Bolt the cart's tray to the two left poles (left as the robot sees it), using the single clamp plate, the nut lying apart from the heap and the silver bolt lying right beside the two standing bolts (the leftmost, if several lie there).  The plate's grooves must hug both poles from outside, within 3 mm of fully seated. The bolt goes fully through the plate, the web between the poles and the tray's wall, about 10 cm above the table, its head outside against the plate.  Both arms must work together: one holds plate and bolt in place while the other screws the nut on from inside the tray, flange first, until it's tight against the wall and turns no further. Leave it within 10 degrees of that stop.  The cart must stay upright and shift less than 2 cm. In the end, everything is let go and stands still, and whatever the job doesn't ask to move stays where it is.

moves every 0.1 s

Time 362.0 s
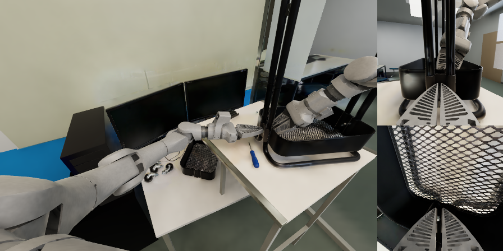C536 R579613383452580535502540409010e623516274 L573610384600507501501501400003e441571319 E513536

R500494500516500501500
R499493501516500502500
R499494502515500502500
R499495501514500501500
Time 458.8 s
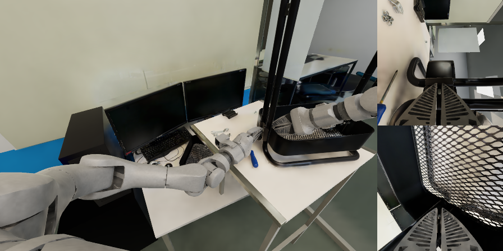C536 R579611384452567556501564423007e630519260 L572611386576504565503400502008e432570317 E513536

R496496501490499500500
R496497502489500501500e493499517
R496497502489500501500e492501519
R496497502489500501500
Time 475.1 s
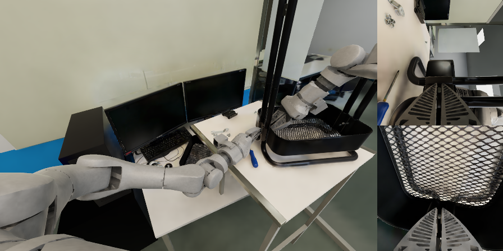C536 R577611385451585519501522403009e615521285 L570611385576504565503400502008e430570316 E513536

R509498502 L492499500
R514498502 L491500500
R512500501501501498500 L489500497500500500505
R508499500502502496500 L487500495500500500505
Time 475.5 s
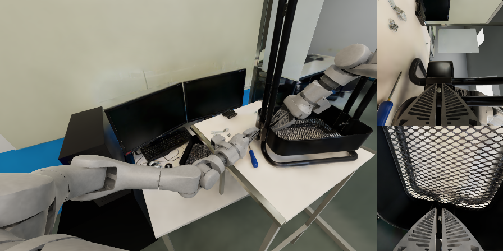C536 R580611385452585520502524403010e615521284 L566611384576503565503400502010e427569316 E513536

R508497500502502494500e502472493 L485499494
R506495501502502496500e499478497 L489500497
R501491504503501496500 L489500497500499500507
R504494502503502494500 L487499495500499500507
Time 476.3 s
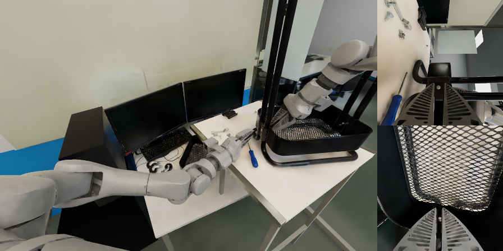C536 R582609384465589528501530405010e616506279 L558610380576503565502400502021e419569312 E513536

R506495500504502493500 L485502493
R506495501502502495500 L489501497
R506493499504502496500 L490500496500500500507
R508492498506502497500e513495480 L488499494500500499507
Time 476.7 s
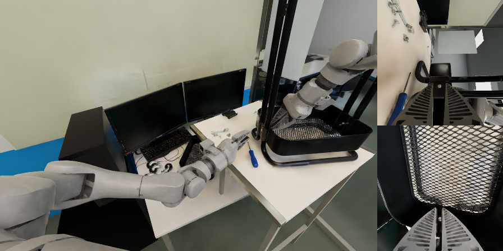C536 R582608384471590533502535406010e616500276 L554610378576503565503400502027e416568311 E513536

R508488496507501497500e516498476 L486500493
R509492498505502499500 L490501496
R508491497506501500509 L495500499
R510489495508501500509
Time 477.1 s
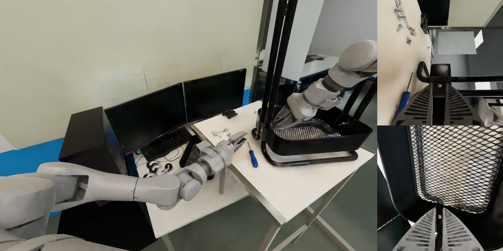C536 R583605382472587541502543410016e621500268 L551611376576503565502400502028e413567309 E513536

R508486495509501501505
R508486497508501501500e517511472
R508488497507500501507e517516474
R509491496506501501507
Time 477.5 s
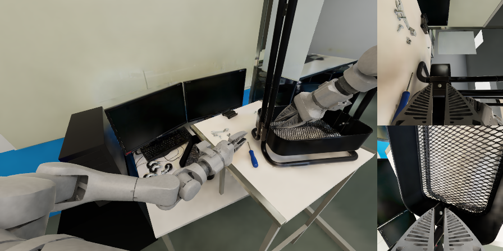C536 R585600379470582549503553415022e627503258 L551610376576503565502400502028e413567309 E513536

R508492496506501501500
R507491497506501500500e510515479
R506492498505501500500e510519480
R506494498504502501500
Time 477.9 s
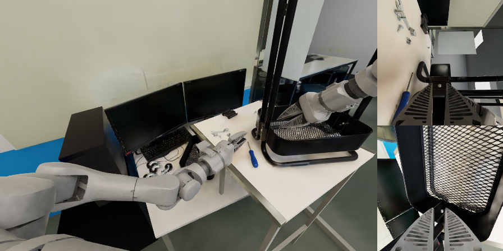C536 R586597378469577555502559419023e630508250 L551610376576503565502400502028e413567309 E513536

R506495498503501501500
R506495499503501500507
R505495499503501500507e505516487
R505495499503501500500e505518487
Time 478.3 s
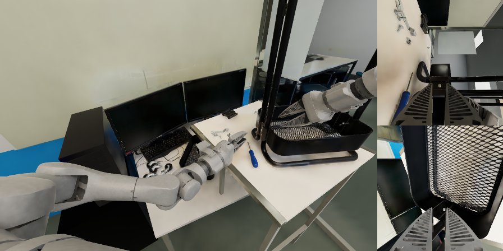C536 R586594377469575559502563422029e632511245 L551610376576503565502400502028e413567309 E513536

R507500498502501501500
R506500497502501500500
R505498498
R504496500502501500500
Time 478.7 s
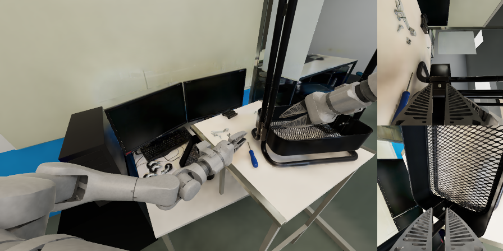C536 R587594376468573561502564424029e633515242 L551610376576503565502400502028e413567309 E513536

R506498500502501500500
R505498500502501500500
R505497500
R504497500502500500500
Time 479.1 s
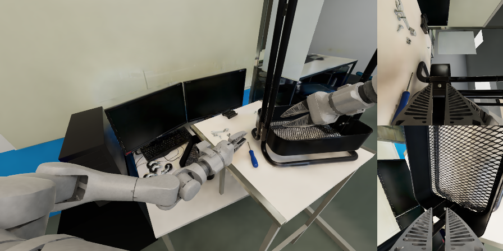C536 R588593376468571563501566425029e633516240 L551610376576503565502400502028e413567309 E513536

R505498499
R503498499502500500500
R503497499
R503497499502501500500
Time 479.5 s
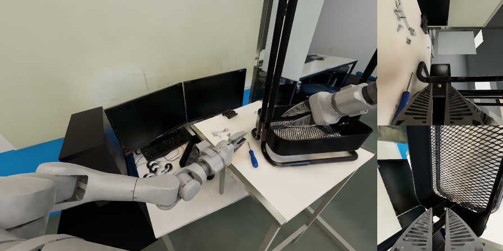C536 R588592375468570564501568427029e633518237 L551610376576503565502400502028e413567309 E513536

R503497499502501500500
R504498501
R505499502
R505500501
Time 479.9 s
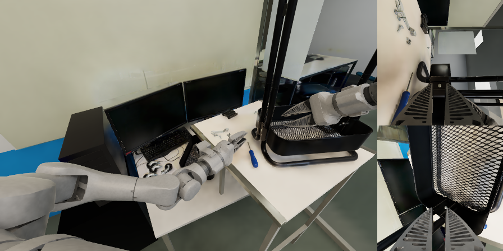C536 R587592375467569565501569428029e633519236 L551610376576503565502400502028e413567309 E513536

R505500501
R505501501e500495499
R504501501
R502498501
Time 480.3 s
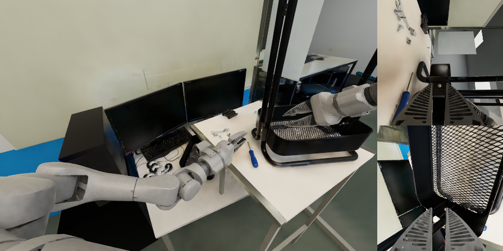C536 R589592375469569565501569428029e633518236 L551610376576503565502400502028e413567309 E513536

hold
hold
hold
hold
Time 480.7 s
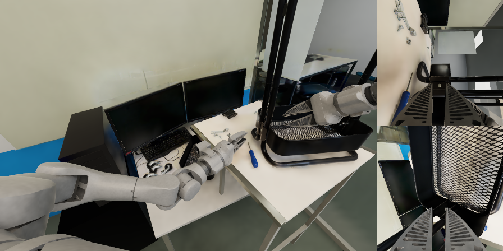C536 R589592375468569565501569428029e633518236 L551610376576503565502400502028e413567309 E513536

hold
hold
hold
hold
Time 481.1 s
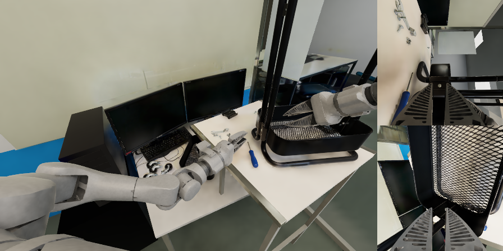C536 R589592375469569565501569428029e633518236 L551610376576503565502400502028e413567309 E513536

hold
hold
hold
hold
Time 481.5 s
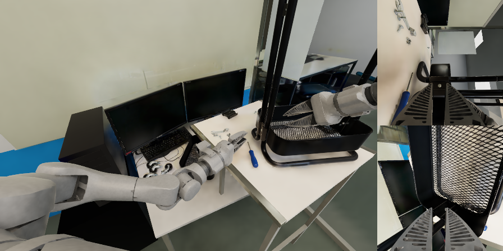C536 R589592375469569565501569428029e633518236 L551610376576503565502400502028e413567309 E513536

hold
hold
hold
hold
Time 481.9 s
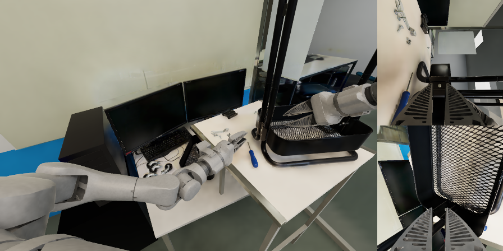C536 R589592375469569565501569428029e633518236 L551610376576503565502400502028e413567309 E513536

done
